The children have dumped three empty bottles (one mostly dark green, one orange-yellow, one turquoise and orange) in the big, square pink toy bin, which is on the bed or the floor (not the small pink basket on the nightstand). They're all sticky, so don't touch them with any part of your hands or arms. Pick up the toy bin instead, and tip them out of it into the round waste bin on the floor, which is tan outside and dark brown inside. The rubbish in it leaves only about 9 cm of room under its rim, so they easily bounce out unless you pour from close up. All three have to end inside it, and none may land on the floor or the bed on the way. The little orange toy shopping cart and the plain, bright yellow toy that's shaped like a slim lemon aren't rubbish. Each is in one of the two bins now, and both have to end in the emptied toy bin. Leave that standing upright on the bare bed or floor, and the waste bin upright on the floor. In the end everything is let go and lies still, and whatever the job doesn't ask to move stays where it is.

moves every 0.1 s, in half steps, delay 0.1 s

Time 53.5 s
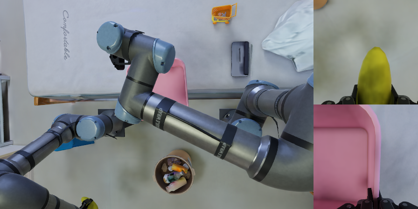C606 R448689283512599496490505599007 L324753085500600500452500412046

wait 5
R491514521
R477550574496500500493
R464606647494502502493
R466666723492504505493
R476646696492504505493
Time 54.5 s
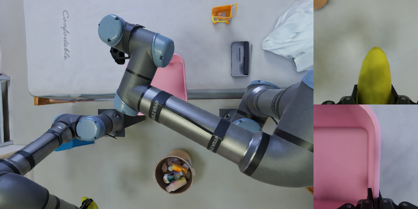C606 R446694290511599495491506599007 L324753085500600500452500412046

R498680727492506507493
R508638668494504504493
R525652677494504504493
R531634648496504504493
R526602610
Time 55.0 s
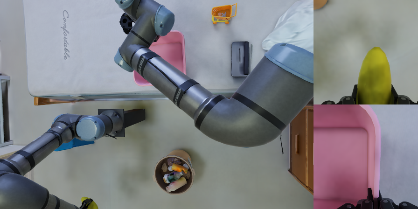C606 R445717320508599491493510599007 L324753085500600500452500412046

R519568573
R511538539
R505520520
R503510510
R500506504
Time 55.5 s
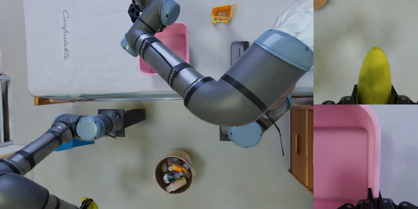C606 R447727331507599490494510599007 L324753085500600500452500412046

hold
hold
hold
hold
hold
R500498500500500500529
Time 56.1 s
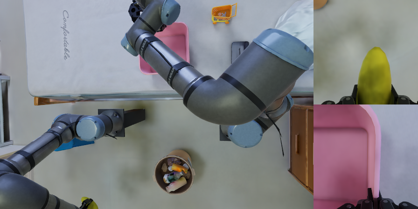C606 R447728332506599490494510599007 L324753085500600500452500412046

R500498500500500500529
R500498500500500500529
R500498500500500500529
R500486500500500500524
R498474502500500500508
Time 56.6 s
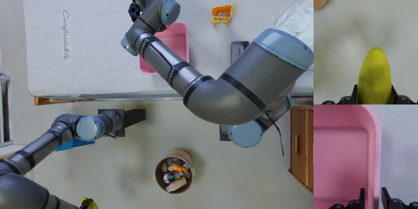C606 R447728332507599490494510599032 L324753085500600500452500412046

R498464502
R498456504
R498452504
R496450506
R496450506
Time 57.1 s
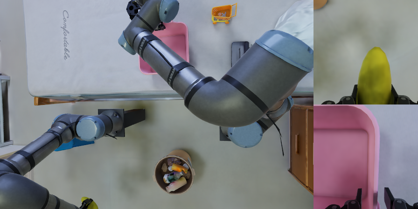C606 R447723332507599490494510599036 L324753085500600500452500412046

R496452506
R498464504
R500476504
R502486502
R502492502
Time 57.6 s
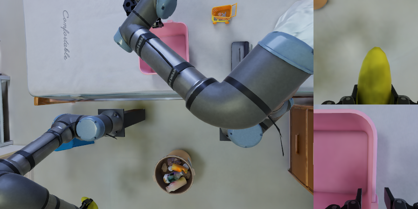C606 R446717332507599490494510599036 L324753085500600500452500412046

R502496502
hold
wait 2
R529498508502502500500
R606490528508510503500
R712482545517520507500
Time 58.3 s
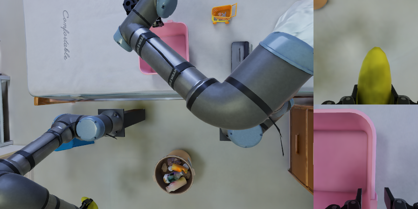C606 R448716333506599490494510599036 L324753085500600500452500412046

R697484540515520507500
R773480535521526507500
R712488519516520505500
R761488503520526505500
R774494486522528502500
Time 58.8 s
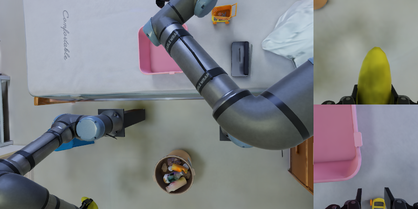C606 R479713339502600498505502600036 L324753085500600500452500412046

R719496482518522503500
R685500477516520501500
R617502482510512501500
R571502487506508500500
R537502491
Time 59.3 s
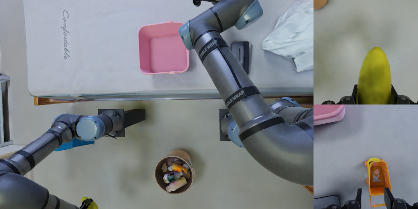C606 R510712337501600507516493598036 L324753085500600500452500412046

R518502495
R508502497
R504502498
hold
hold
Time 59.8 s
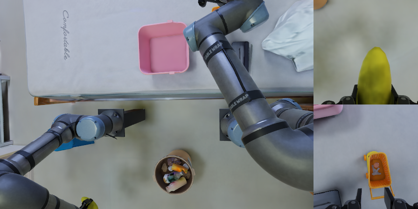C606 R514712336502600508517492598036 L324753085500600500452500412046

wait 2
L508498501
L532490502500492500490
L568480503500482500490
L613466510502468500490
L658454519502452500490
L697442534502438500490
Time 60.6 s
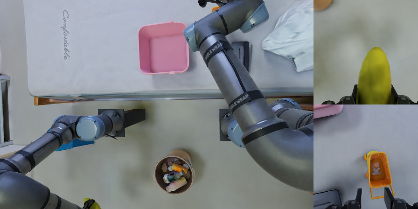C606 R514712336502600508517492598036 L331751085500600500457500409046

L731434556500426500490
L754430580500416500490
L700446572500432500490
L705444596500426500490
L707444619500418500490
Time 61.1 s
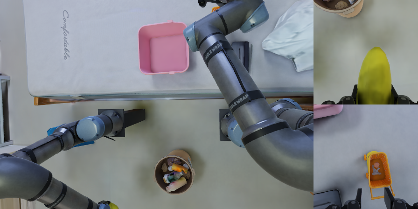C606 R514712336502600508517492598036 L364742092500600500492500400046

L721442653500406500490
L674454630500422500490
L667458652500416500490
L657462671500410500490
L651464698500400500490
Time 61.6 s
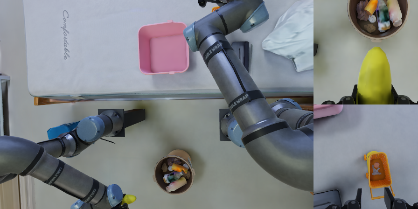C606 R514712336502600508517492598036 L393734112500600500535500406046

L640468717500392500490
L616476724500388500490
L590484722500390500490
L565494710500394500490
L542500691500400500490
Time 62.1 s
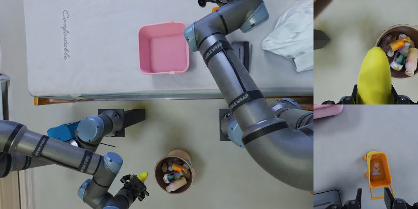C606 R514712336502600508517492598036 L414729143500600500578500438046

L524506669500410500490
L510510646500420502490
L501512620500432502490
L497512592500444502490
L495510567500460500490
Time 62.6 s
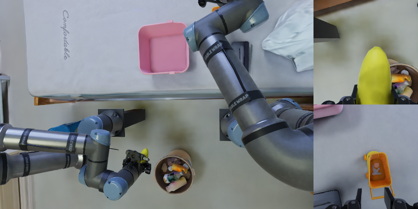C606 R514712336502600508517492598036 L418730168500600500598500479046

L495508540500474500490
L496504522500486500490
L497502512500492500490
L498502506
hold
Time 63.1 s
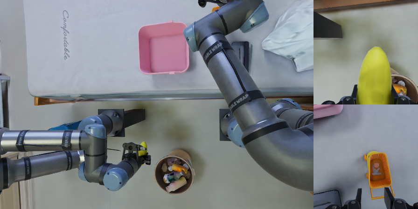C606 R514712336502600508517492598036 L418731174500600500600500493046

hold
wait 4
L506496504500498500490
L525488516500488500490
L555476538500472500490
L589460570500454500490
